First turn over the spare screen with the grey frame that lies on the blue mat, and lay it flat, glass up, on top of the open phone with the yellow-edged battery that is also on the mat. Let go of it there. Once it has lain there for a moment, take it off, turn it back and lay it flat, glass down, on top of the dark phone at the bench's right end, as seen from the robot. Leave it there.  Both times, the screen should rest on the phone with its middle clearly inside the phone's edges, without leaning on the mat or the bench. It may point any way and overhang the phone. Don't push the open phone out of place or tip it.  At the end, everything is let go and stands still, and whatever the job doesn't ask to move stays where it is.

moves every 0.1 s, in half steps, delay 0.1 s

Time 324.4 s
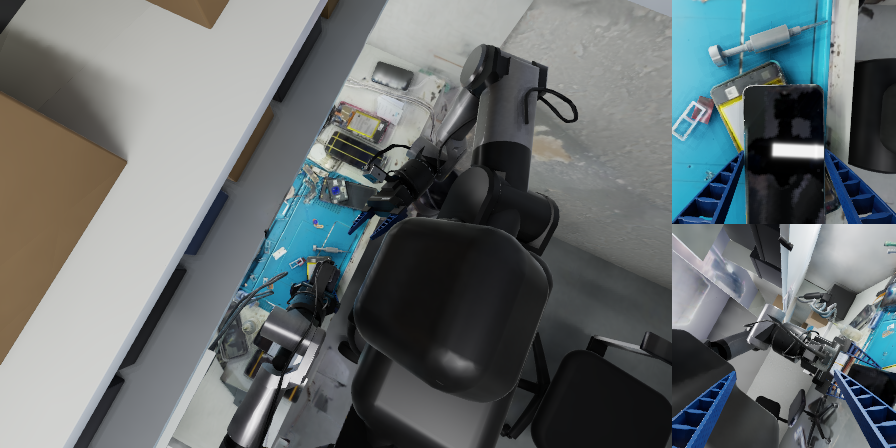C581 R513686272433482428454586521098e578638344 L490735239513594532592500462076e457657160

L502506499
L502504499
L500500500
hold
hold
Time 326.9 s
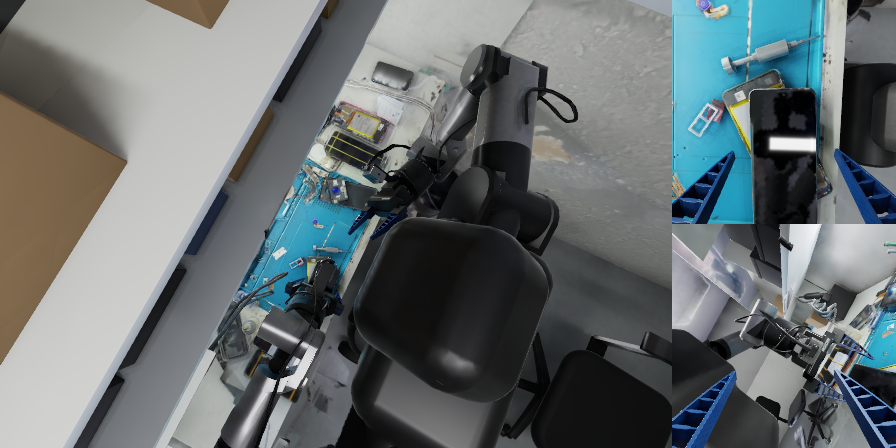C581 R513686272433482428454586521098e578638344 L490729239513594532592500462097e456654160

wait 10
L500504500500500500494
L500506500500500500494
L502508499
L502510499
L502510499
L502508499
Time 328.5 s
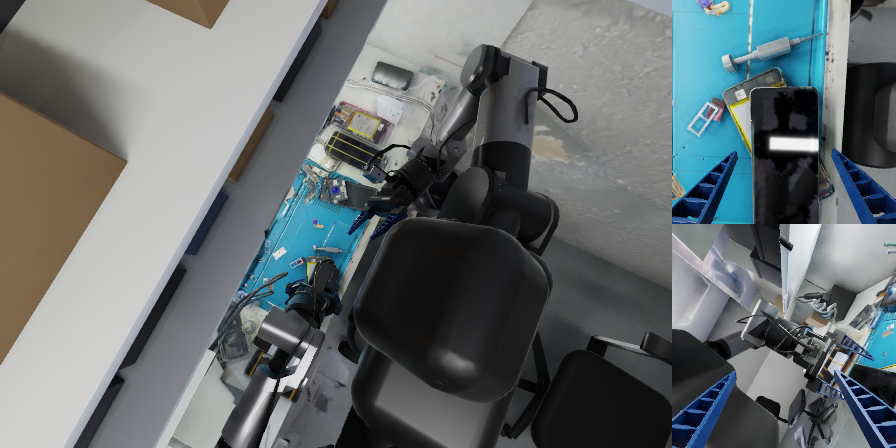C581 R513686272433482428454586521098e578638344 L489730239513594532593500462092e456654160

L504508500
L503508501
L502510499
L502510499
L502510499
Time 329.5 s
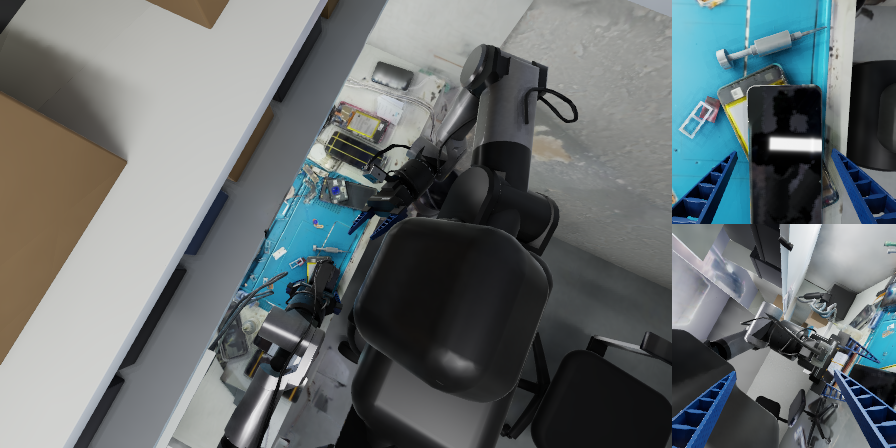C581 R513686272433482428454586521098e578638344 L489733239513594532593500462092e457656160

L502510499
L503506501
L503506501
L503506501
L502506499
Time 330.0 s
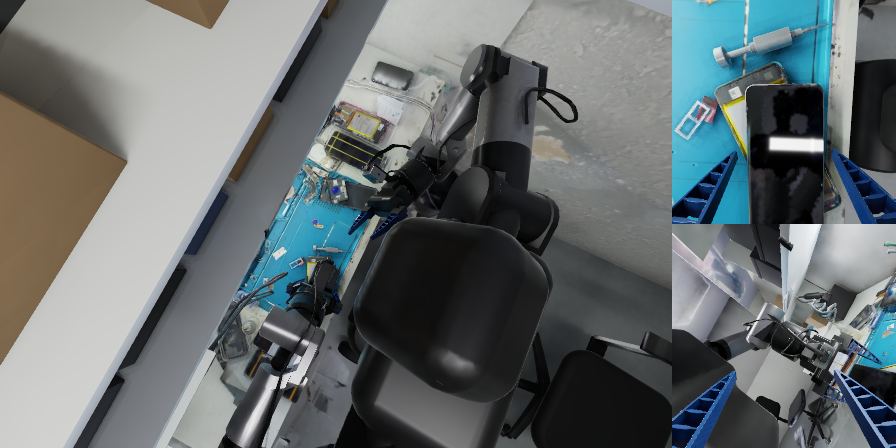C581 R513686272433482428454586521098e578638344 L489734239513594532593500462092e457657160

L503506501
L502504499
L502504499
L502502499
hold
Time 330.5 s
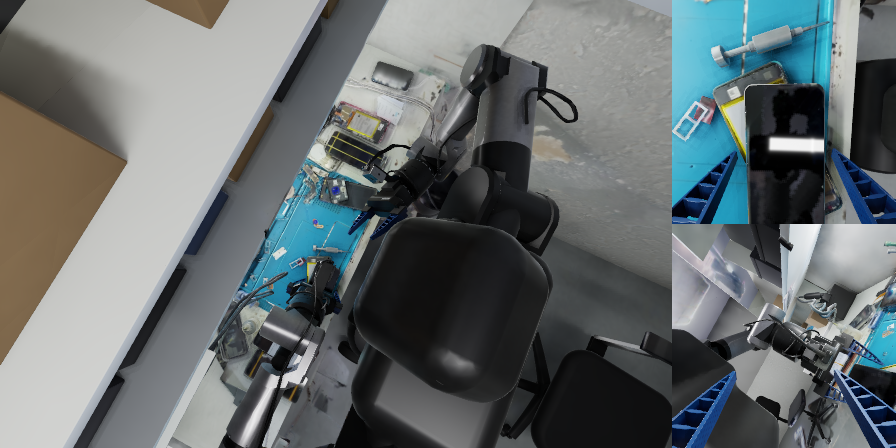C581 R513686272433482428454586521098e578638344 L489735239513594532592500462092e457657160

hold
hold
L500502500500500500476
L500500500500500500476
L502500499500500500486
L503500501500500500492
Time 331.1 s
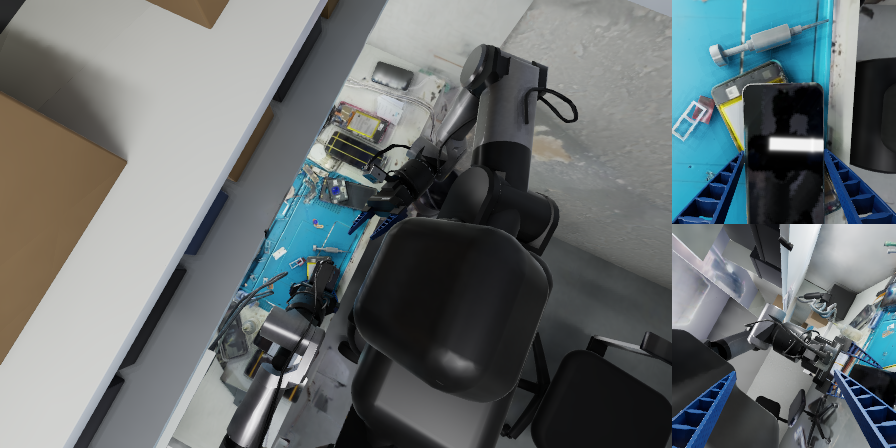C581 R513686272433482428454586521098e578638344 L489735239513594532592500462076e457657160

L501500502500500500492
L500500500500500500492
L500496500
L500494500
L500482500
L498472501
L497468504
L497468504502498499490
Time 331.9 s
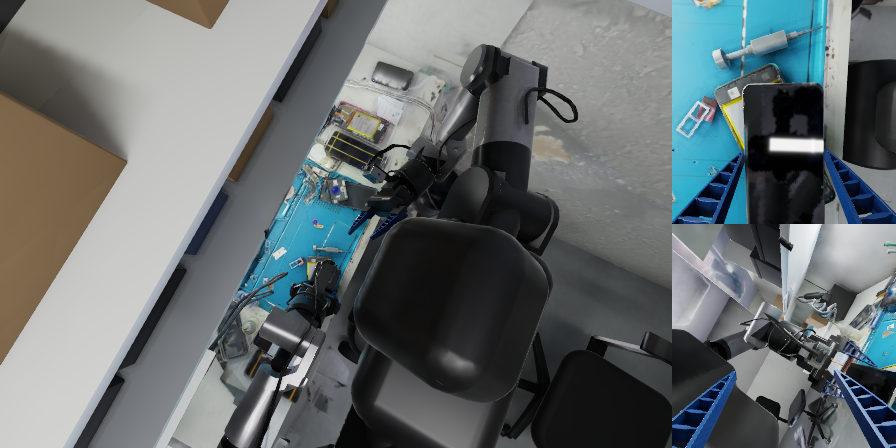C581 R513686272433482428454586521098e578638344 L490732239513594532592500462076e457655159

L497480504
L500480504508496494490
L507474505511492487490
L507470505512490485490
L505482504508494489490
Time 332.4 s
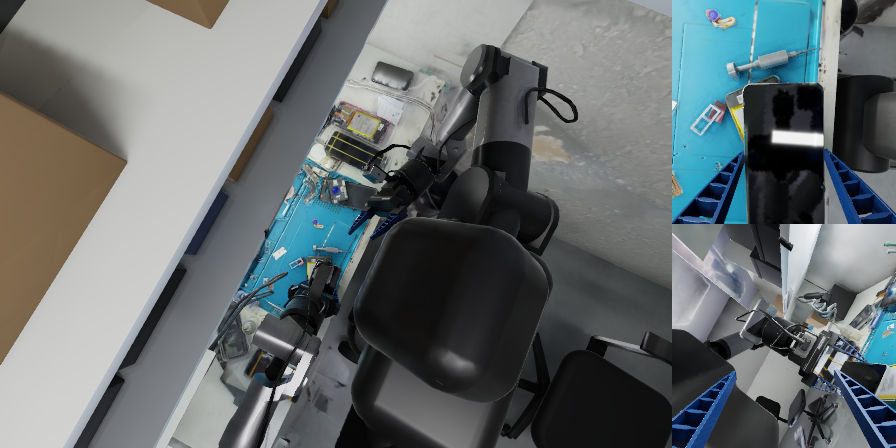C581 R513686272433482428454586521098e578638344 L491726240518591538594496465076e456652155

L505484504511492486490
L510476506516488478490
L504480503512488485490
L505480504512488485490
L512474510516486478490
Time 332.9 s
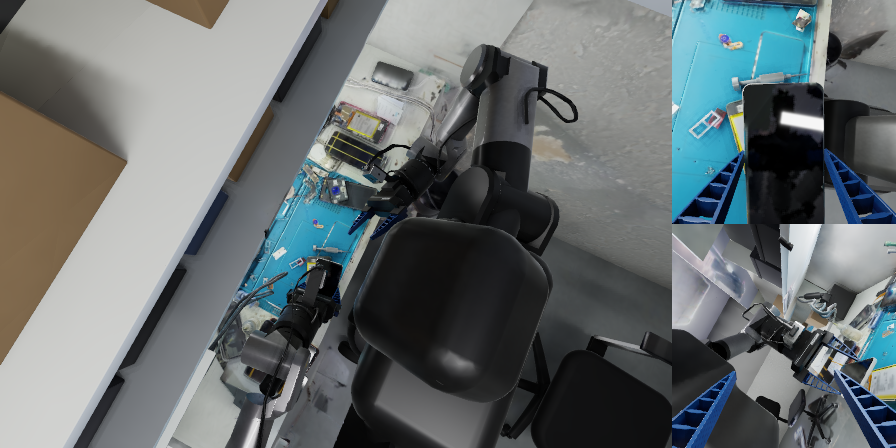C581 R513686272433482428454586521098e578638344 L493720241527583549595485472076e459649147

L507480505513488482490
L505482504513488482490
L507476505516486478490
L504482503511488483490
L506482503513488482490
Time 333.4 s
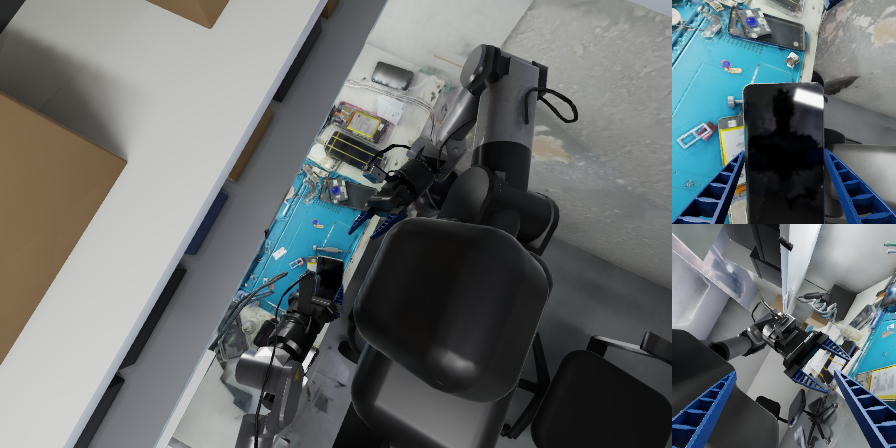C581 R513686272433482428454586521098e578638344 L496714243535570562594471480076e464646139

L509474509516486478490
L505482504511488483490
L504480507513488482490
L506476511516486478490
L505482509513488482490
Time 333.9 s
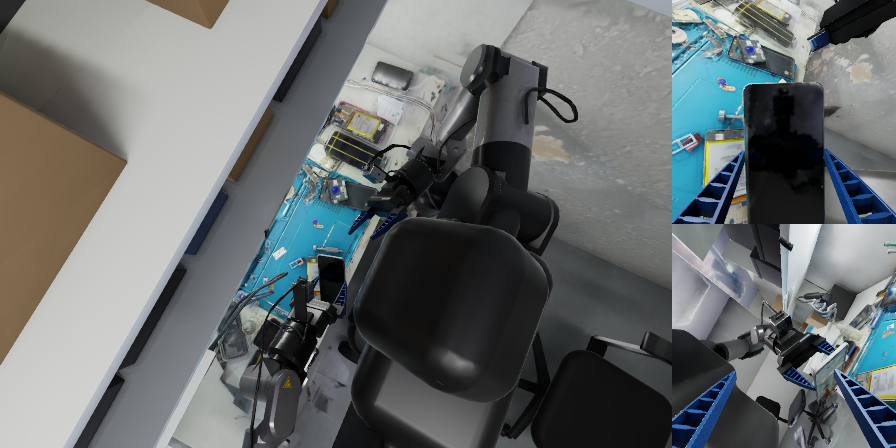C581 R513686272433482428454586521098e578638344 L499708245539554574589458484076e468646134

L503482510511488483490
L504476516514488479490
L504478516512488480490
R498500496 L503478514512488480490
R497500495500502500500 L504476516515488481490
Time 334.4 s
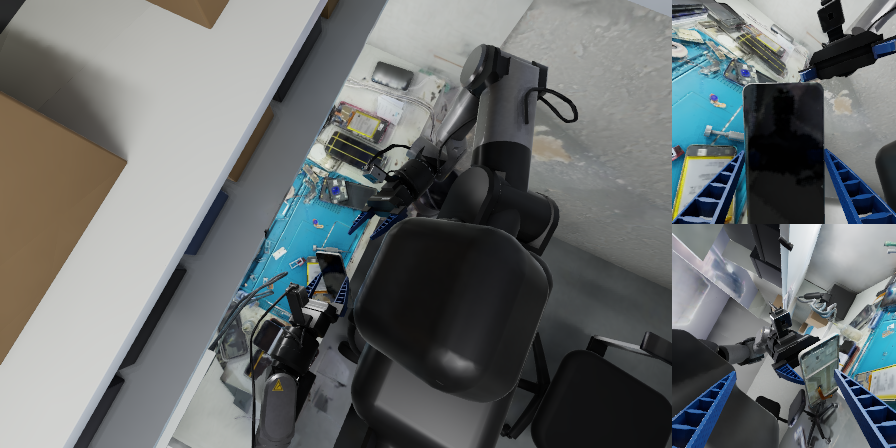C581 R513687272433482428454586521098e578638344 L501703248539539583582445487076e475651130

R497500495 L504478516515488481490
R496500493 L506478515514488479490
R495500491498504501500 L504476516516486478490
R497498490 L504476516514488479490
R499500489 L503478514512488480490
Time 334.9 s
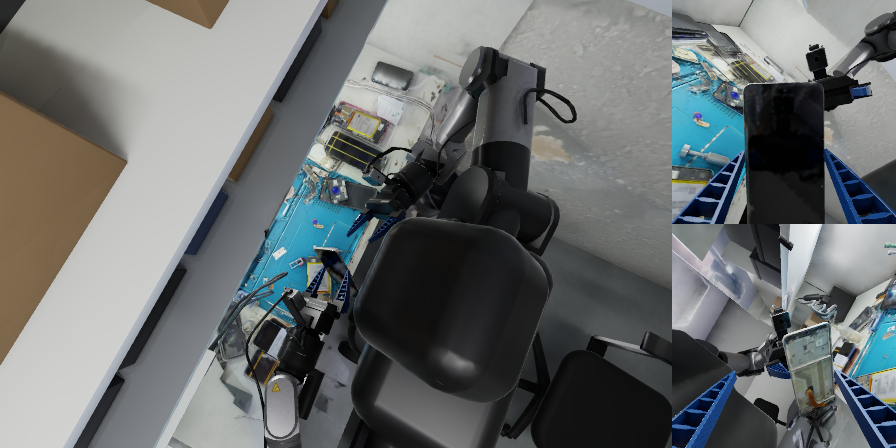C581 R512687270432481429454586522098e578639344 L502697252535520591573433487076e485660128

R495500491497504499500 L503478514513488482490
R495500491 L505480513513490482490
R498500492 L503486510510494488490
R497500495 L500486509508492489490
R497500495498502501500 L500484509510492488490
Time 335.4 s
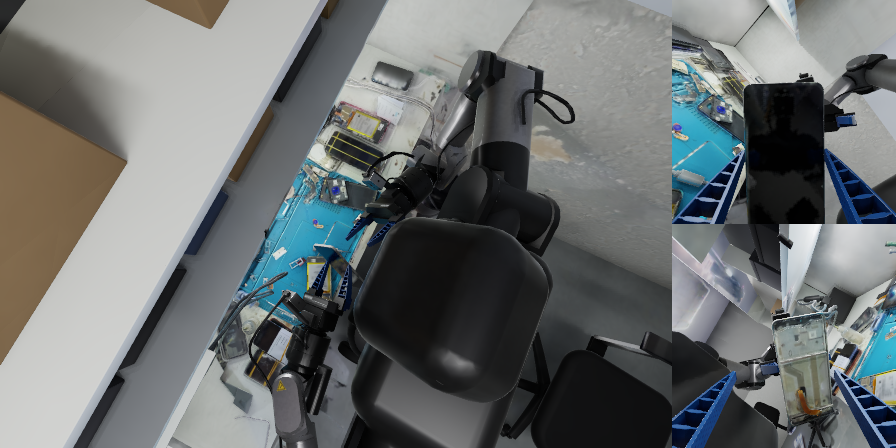C581 R511687268431481431454586522098e578641343 L503692256530507595564424485076e494668129

R498500492 L503484510510492488490
R499500494498504501500 L501486511508492489490
R497500495 L500488509508494489490
L498494505505496493490
L499494503503496494490
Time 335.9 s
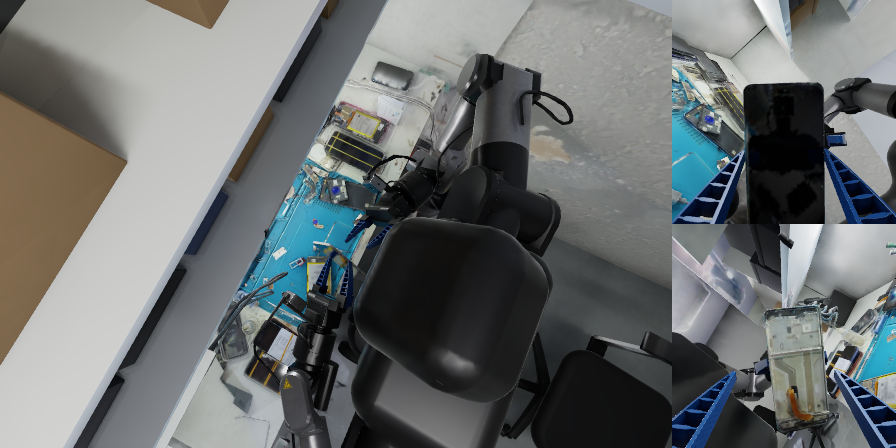C581 R511687266430479432454586522098e578643343 L504688258524497597557420483076e501672130

R499500498 L500490504503496494490
R498500496 L501488506505496493490
R498500496 L501490506506496495490
R498500496498502501500 L500492504506496495490
L500494504503496494490
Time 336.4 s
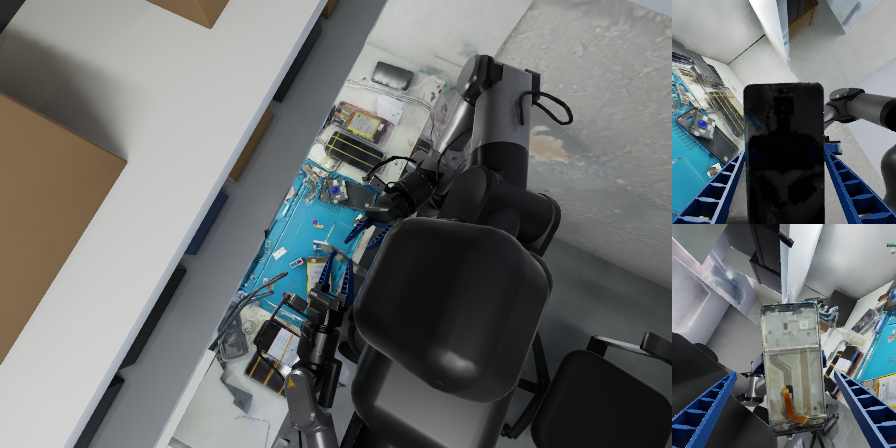C581 R511687266429479432454586522098e578643343 L504686259521492597553417482076e505674131

R499500498 L500492504503496494490
R499500498 L500492504504496495490
L500492504504496495490
R498500496 L500492504504498495490
R498500496 L500492504504498495490
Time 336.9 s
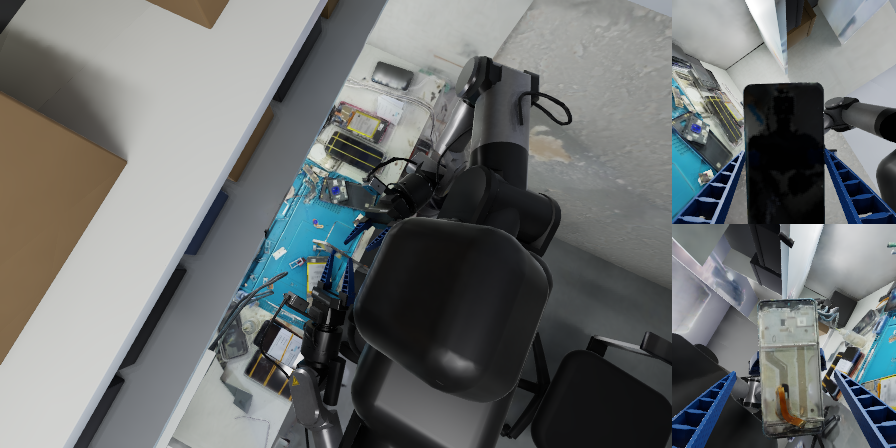C581 R510687265429479433454586522098e578644342 L505685260518488598550415481076e509676132

R498500496498502501500 L500494504504496495490
R498500496 L500494504503496494490
R500500496 L502494504503496494490
L502494504504498495490
L501496502
